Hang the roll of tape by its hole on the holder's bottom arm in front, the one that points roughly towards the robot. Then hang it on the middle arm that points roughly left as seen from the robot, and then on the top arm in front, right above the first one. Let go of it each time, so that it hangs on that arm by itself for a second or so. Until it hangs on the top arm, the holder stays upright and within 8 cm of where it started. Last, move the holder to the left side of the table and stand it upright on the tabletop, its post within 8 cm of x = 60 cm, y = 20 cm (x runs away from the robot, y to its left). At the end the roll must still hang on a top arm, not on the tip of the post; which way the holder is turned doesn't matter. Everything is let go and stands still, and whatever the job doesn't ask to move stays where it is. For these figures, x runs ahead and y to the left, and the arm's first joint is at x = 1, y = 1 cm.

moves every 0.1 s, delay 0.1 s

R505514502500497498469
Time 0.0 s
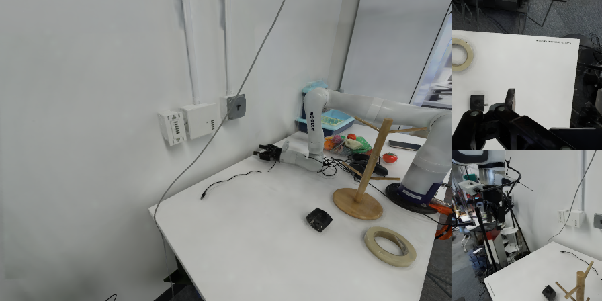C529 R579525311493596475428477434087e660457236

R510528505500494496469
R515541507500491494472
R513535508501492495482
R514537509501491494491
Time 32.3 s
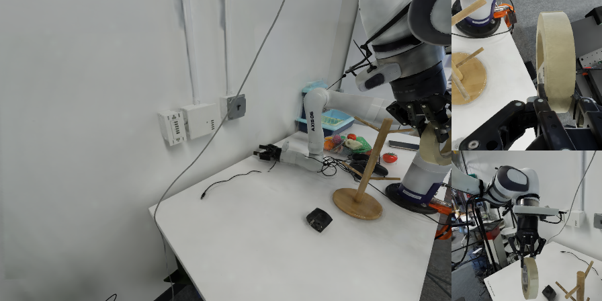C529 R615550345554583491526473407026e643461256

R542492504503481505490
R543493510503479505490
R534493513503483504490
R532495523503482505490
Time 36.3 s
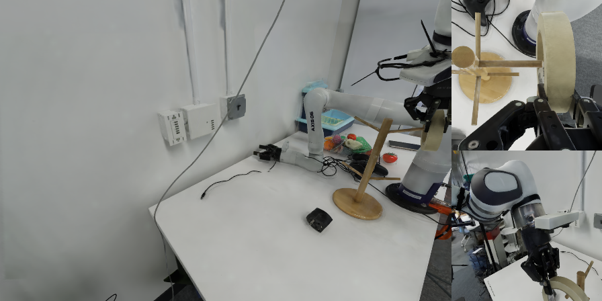C529 R632554365540590519574480436025e655458250

R472525525499504501490
R475523523499504501490
R480520519499504501490
R483517515499504501490
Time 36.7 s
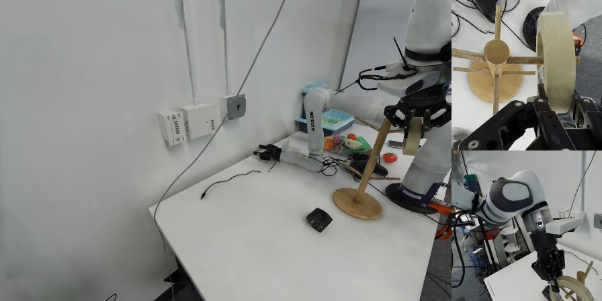C529 R626560370540590519574480436025e649460255

R487514512499504501490
R489512509499504501490
R491509507499504501526
R492506505500504501526
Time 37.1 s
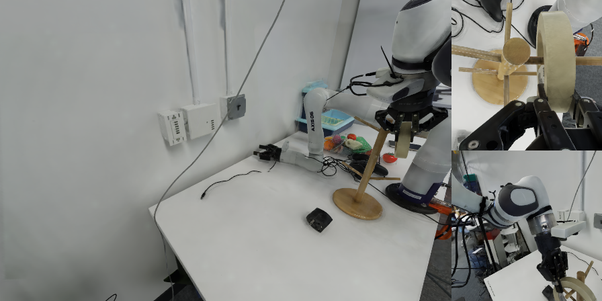C529 R624563373540590518574480436025e646461259

R493505504500504502526
R493504503499504502519
R494505502499504501510
R495505502499504501500
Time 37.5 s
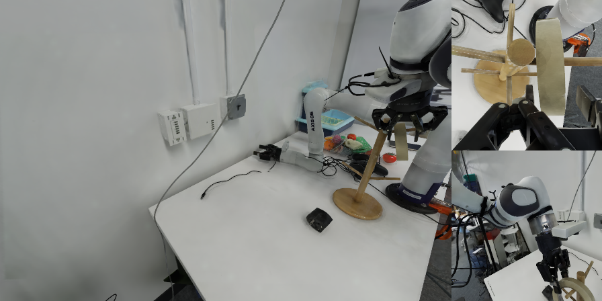C529 R624563373540590518574480436051e645461260

R496505502499503501500
R497504501
R499503500
hold
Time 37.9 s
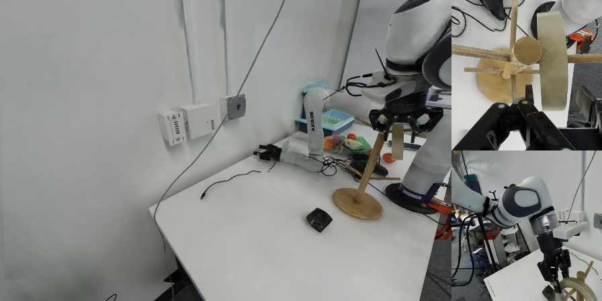C529 R622565374539590517573481434052e644462261

hold
R501498498
R495487498
R488477498
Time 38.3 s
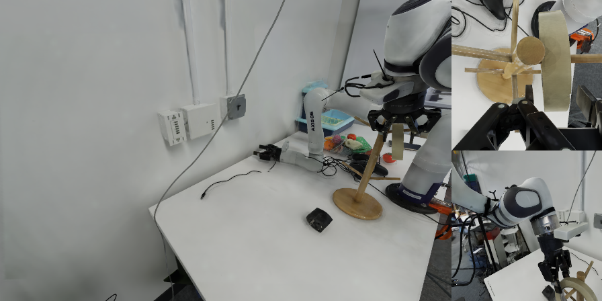C529 R622565374539590517572481434052e644462261

R481470502499504504500
R476467506498509509500
R478470510497513513500
R482475515497515515500
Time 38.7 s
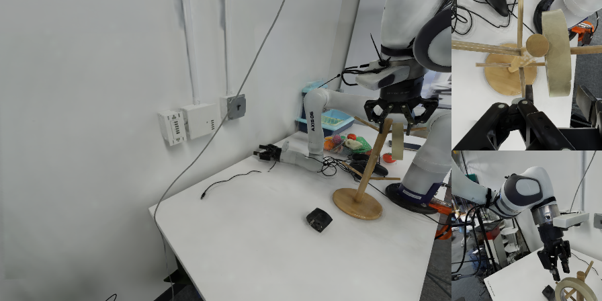C529 R615556374533593512568485429052e643462262

R491482521497517516500
R498486525497518516500
R507490527496519516500
R513491526496518515500
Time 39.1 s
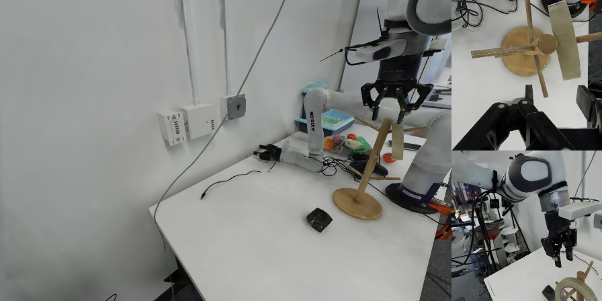C529 R611550378519598506558493419052e643463264

R513494520497513511500
R514496516498509508500
R513498512499506506500
R512499509499504505500
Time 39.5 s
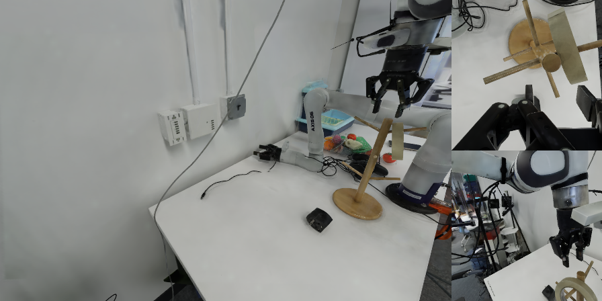C529 R614548383507600501546498411052e643465268

R513499508499503504500
R514499508499503503500
R514499508499502503500
R514499508499502503500
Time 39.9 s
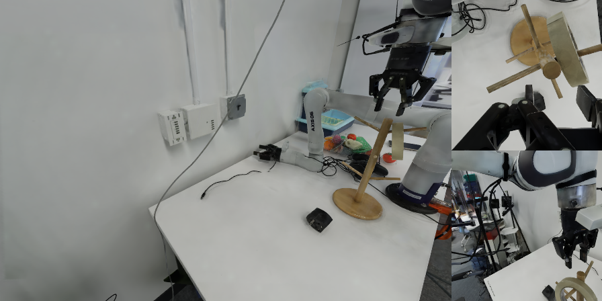C529 R617547385503600500541499409052e644465269

R513499507499501503500
R511500506500522502500
R509500505500543501500
R507501504500560500500
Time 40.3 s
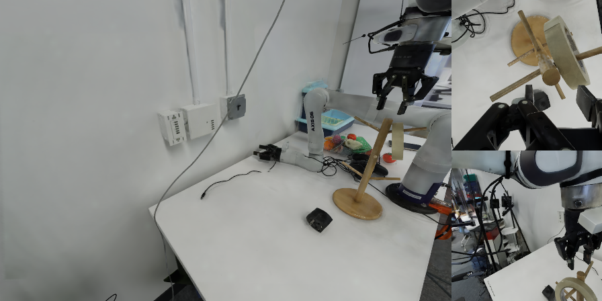C529 R619547386500600499524499403052e644465270

R505501503500568500500
R504501502500571500500
R503501502500573499500
R504501503500552499500
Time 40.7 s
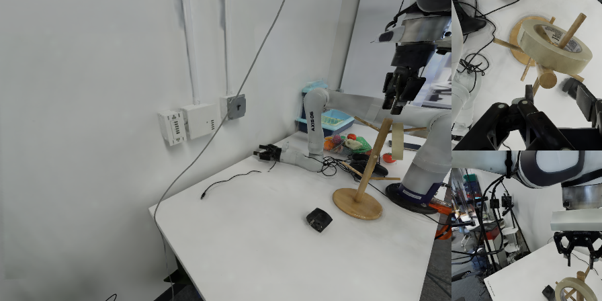C529 R619547386499600499454499411052e644465270

R504501503501530499500
R504501503501514499500
R505501504501506499500
R505501504501503499500
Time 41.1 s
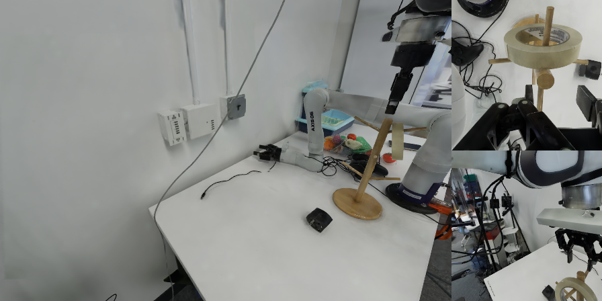C529 R619547386499600499434499425052e644465270

R505501504
R504501503
R503501503
R501501502
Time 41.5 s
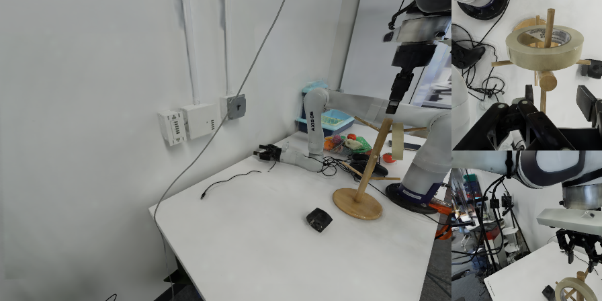C529 R620547387500600499432499426052e644465270

R500501502
hold
hold
hold
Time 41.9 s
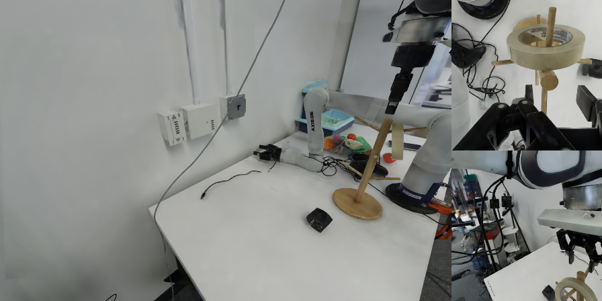C529 R620547387500600500432499426052e643465270

hold
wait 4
R502512500500497500500
R502524500500494500500
R503530499499493500500
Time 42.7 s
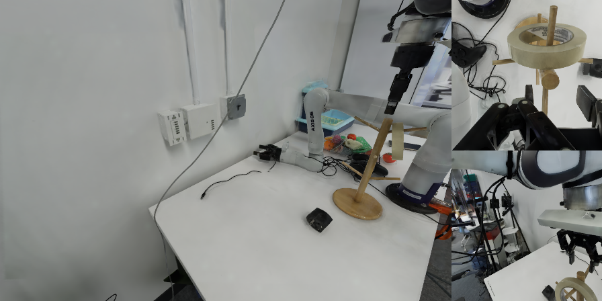C529 R620549388500600500433500426052e643466271

R502532498499493500500
R501527498499494500500
R500521498500496501500
R499515497500497502500
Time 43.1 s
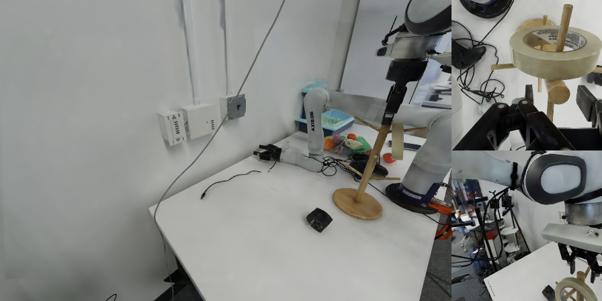C529 R621558388502600500436501423052e642467272

R498511496500497502500
R498507496499497502460
R497504496499498502460
R497503496499498502460
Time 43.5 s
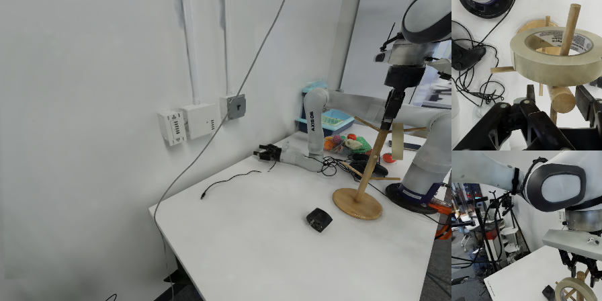C529 R621560388502600500437501423039e641467273

R497502497500498502461
R497502497500498502470
R497502497500498502476
R497502497500498502476
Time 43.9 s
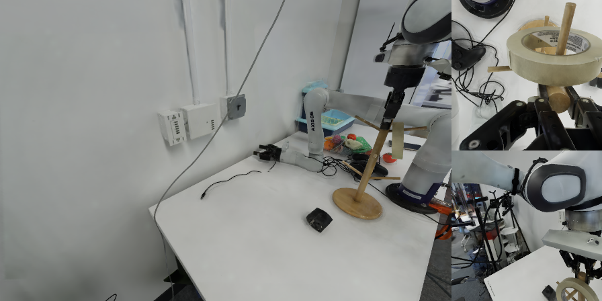C529 R621560388502600500437501422024e641467273

R498502497499499502476
R499502497
R501501497
R501501497
